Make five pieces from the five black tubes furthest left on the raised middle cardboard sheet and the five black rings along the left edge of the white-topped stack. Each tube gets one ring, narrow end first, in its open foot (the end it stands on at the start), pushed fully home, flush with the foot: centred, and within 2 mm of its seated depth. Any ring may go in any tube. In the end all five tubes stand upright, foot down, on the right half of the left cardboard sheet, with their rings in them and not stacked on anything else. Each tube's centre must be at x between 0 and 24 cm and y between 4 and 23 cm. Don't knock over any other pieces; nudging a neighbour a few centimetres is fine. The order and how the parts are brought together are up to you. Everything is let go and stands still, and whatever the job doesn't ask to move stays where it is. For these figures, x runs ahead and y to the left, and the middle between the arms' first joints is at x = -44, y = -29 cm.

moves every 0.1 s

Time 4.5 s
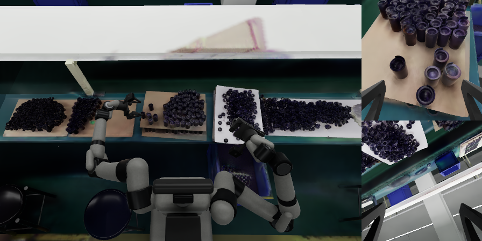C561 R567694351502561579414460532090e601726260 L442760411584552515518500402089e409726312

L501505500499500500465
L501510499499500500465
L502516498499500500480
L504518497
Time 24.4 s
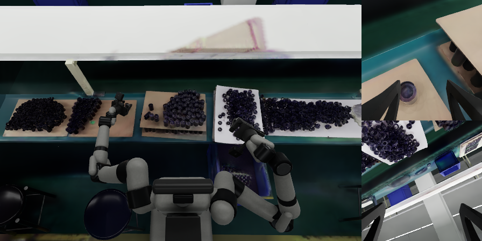C561 R567694351502561579414460532090e601726260 L418775430543553573586500449054e409733308

L521491484500519500500
L522489485500519501500
L522487486501519501500
L521489486501519501500
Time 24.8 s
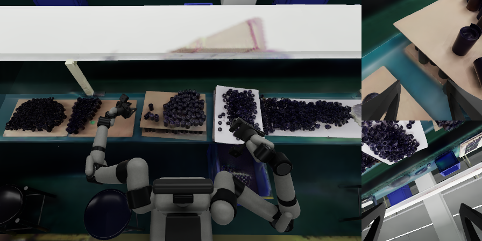C561 R567694351502561579414460532090e601726260 L427774424560553560571498430054e407730307

L521485488501519501500
L521485488501518501500
L520487488501518500500
L520490487501519500500
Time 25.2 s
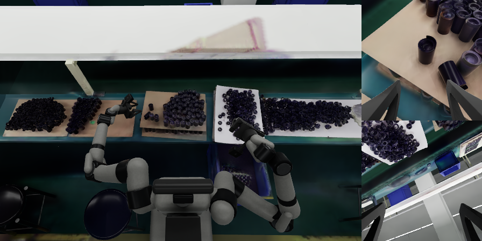C561 R567694351502561579414460532090e601726260 L438769417576553538546499411054e407727309

L520491488501518501500
L523491488501518500500
L522493489501519500500
L520495489501519500500
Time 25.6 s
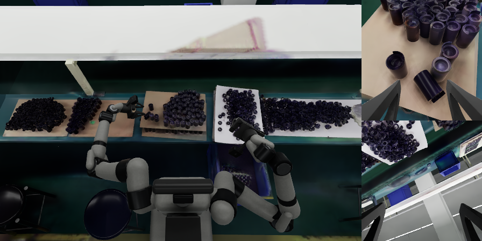C561 R567694351502561579414460532090e601726260 L445767412582553519523499403054e408726312

L522495489501519499494
L523495490501519499494
L519496492501515500494
L516496494501512500500e508491513
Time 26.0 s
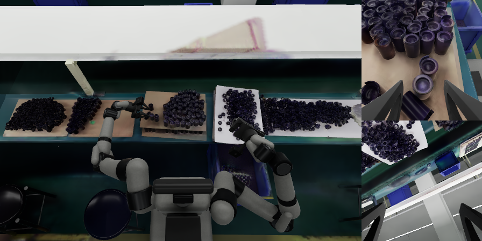C561 R567694351502561579414460532090e601726260 L455766407585553496495499400047e413726318

L507497497501507500500e503490508
L500496501
L498495503
L499496502
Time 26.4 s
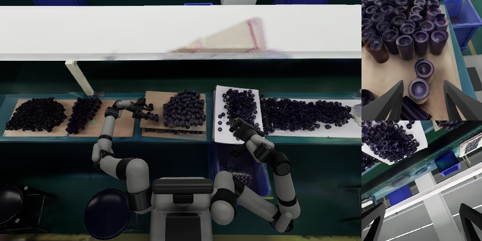C561 R567694351502561579414460532090e601726260 L456767406584554492491499400047e414724320

L499496502
L500496501
L500497501
hold
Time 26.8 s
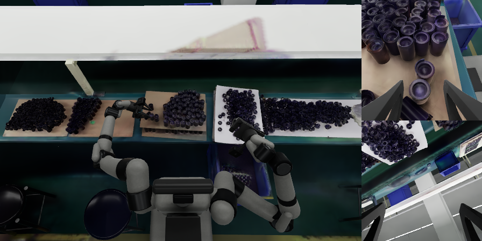C561 R567694351502561579414460532090e601726260 L456767406584554492491499400047e414724320

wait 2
L502503502
L506506503
L506516502
L503525501
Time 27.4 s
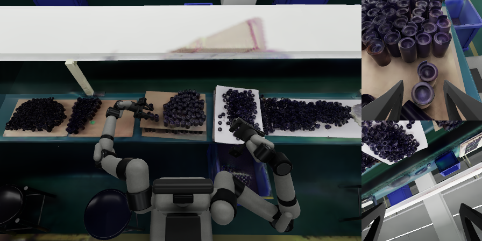C561 R567694351502561579414460532090e601726260 L457769407585553492491500400047e416725321

L501524500e508500507
L502518499e505496506
L501509501500499500489
L499500504501499500489
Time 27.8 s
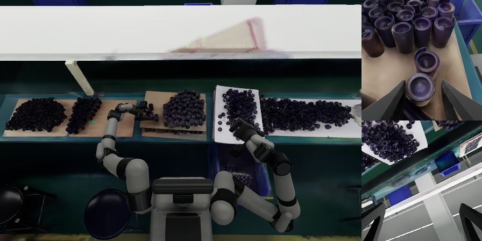C561 R567694351502561579414460532090e601726260 L457776406584553492491499400039e418725323

L501501502500499500495
hold
hold
hold
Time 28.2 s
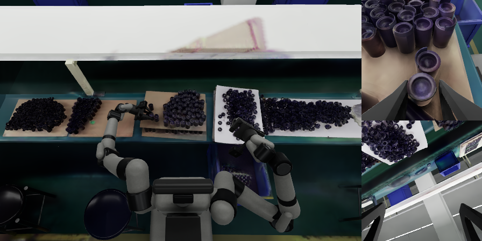C561 R567694351502561579414460532090e601726260 L457776406584553492491499400036e418725323

L501501501500500500464
L501501500500500500464
L500501500500500500473
L499501500500500500474
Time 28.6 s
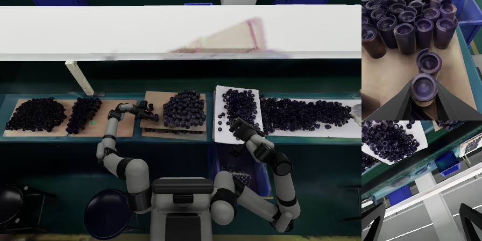C561 R567694351502561579414460532090e601726260 L458776407585553492491500400026e418725323

L499500500500500500474
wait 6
L500493500
L500485500
L501466500
L498453500
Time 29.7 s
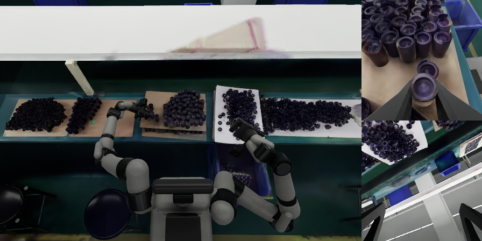C561 R567694351502561579414460532089e601726260 L459770406585552491490499400026e416723322

L501456500501499501490e483469494
L504467499501498502490e486472494
L522484492500495503490
L538495488500491502490
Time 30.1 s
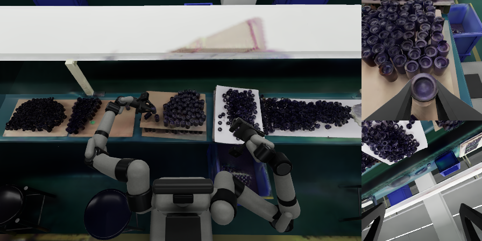C561 R567694351502561579414460532089e601726260 L463755407584554496495501400026e410713319

L553503480500490502490
L557503479501488503490
L560504476500488503490
L560503477500488503490
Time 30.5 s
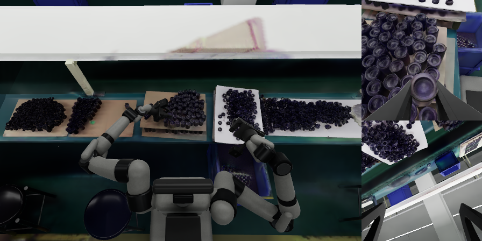C561 R567694351502561579414460532089e601726260 L487756399582556510511502401026e407710315

L561502478501488503490
L564499479501489502490
L569497477501490501490
L569498477501490501490
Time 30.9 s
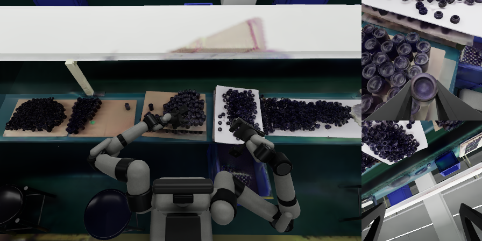C561 R567694351502561579414460532089e601726260 L514758390575560528532505405026e414717320

L570498476501490501490
L570499476501489501490
L565504474500494500490e554545514
L559508477e552541507
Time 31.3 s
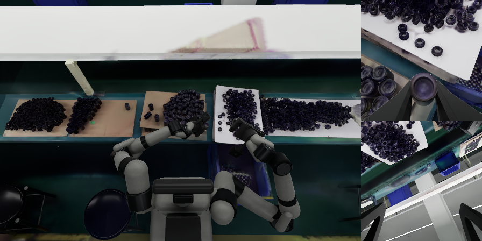C561 R567694351502561579414460532089e601726260 L541758381570560537543506410026e432731328

L539510486
L525507490
L511503496
L502503499e506508497
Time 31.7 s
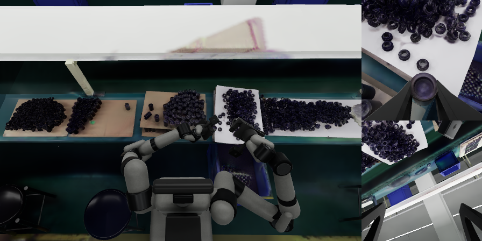C561 R567694351502561579414460532089e601726260 L549761379570560537543506410026e441737329

Le503507497
L501500497
L502498497
L502499497
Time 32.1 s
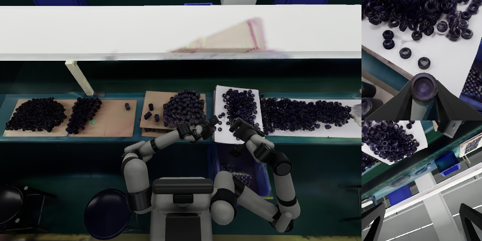C561 R567694351502561579414460532089e601726260 L549761379570561538543506410026e442738328

L501500498
hold
hold
hold
L505500502
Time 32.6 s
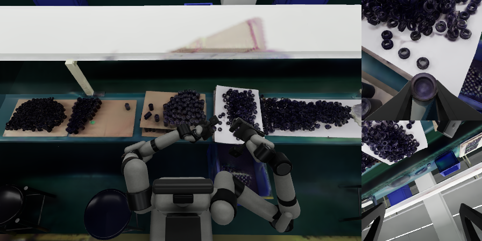C561 R567694351502561579414460532089e601726260 L550761378570561537543506410026e443739328

L511501504
L522503510e526508503
L529504514e535508504
L530504512
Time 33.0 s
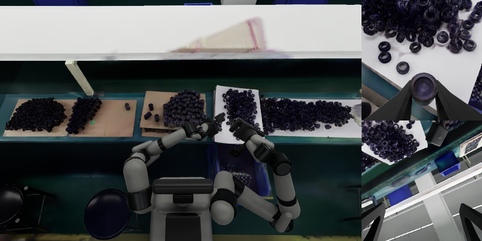C561 R567694351502561579414460532089e601726260 L558762383570561537543506410026e451741329

L524505510
L512510506
L504512502
L500514500e502510493
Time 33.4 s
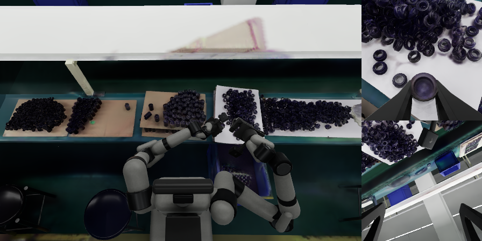C561 R567694351502561579414460532089e601726260 L563766385570561538543507410026e456741330

L497516501e501511491
L497516498
L496514499
L494515500
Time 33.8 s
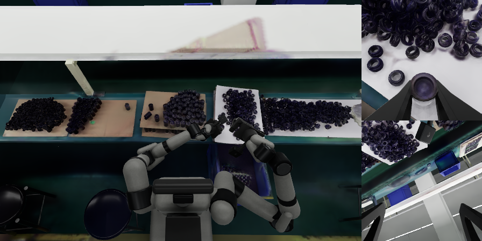C561 R567694351502561579414460532089e601726260 L563769385571560537543506410026e456744328

L492519499
L493516499
L494513500
L496506500
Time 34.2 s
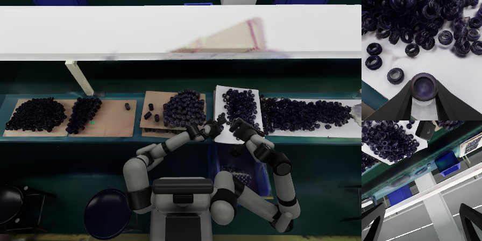C561 R567694351502561579414460532089e601726260 L562770385572559538543506410026e455745327

L498500501
L500485501e508501501
L502471501e511499503
L495470496
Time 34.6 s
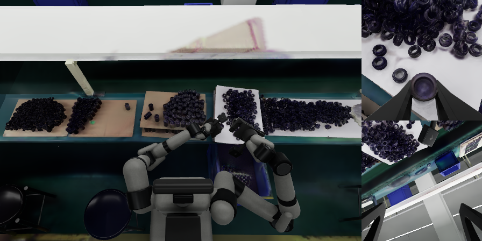C561 R567694351502561579414460532089e601726260 L562764384570561537543506410026e456745327

L486476489
L470489487
L459498487500497502490
L467503489500497502490
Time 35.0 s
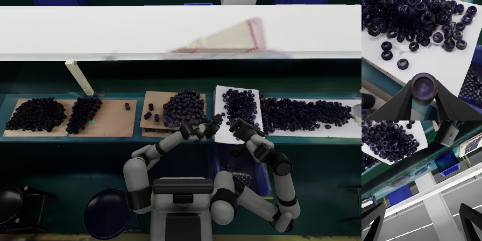C561 R567694351502561579414460532089e601726260 L552757378571560538542507410026e449746324

L479505493
L489504499
L494502501e499504496
L497502502e501504497
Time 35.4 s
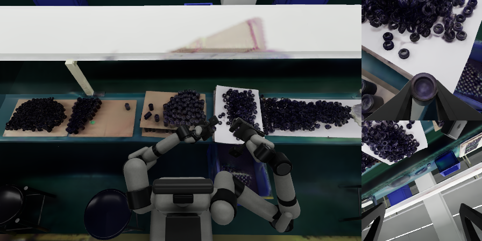C561 R567694351502561579414460532089e601726260 L548758377570561538543507410026e446747322

L498502501
hold
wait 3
L493500503
L486499506
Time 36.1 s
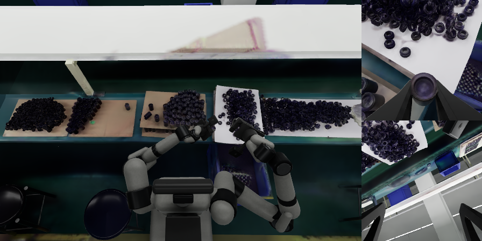C561 R567694351502561579414460532089e601726260 L546758378570561538544506410026e444747322

L468498513
L455498518
L441499525501495500490
L437501524500491499490
